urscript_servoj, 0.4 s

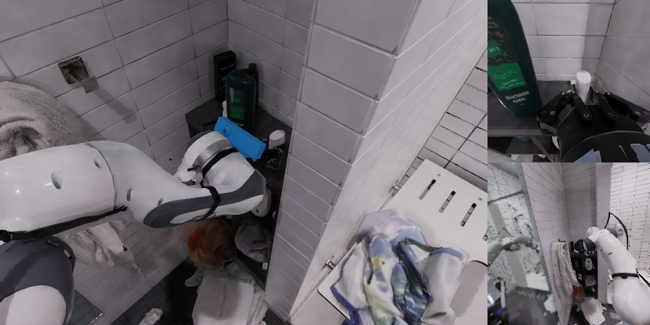R joints 6 47 -27 -82 -142 161 -13, 838 -246 199, 83 -50 -25, -51 -86 0, 31. Camera 241 -296 824, 63 15 -76, 23 -97 0
servoj([0.1108, 0.8154, -0.4790, -1.4247, -2.4729, 2.8181, -0.2298])
rq_move(166)

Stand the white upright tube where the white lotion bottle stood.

servoj([0.1214, 0.8111, -0.4868, -1.4361, -2.4503, 2.8138, -0.2434])
rq_move(80)
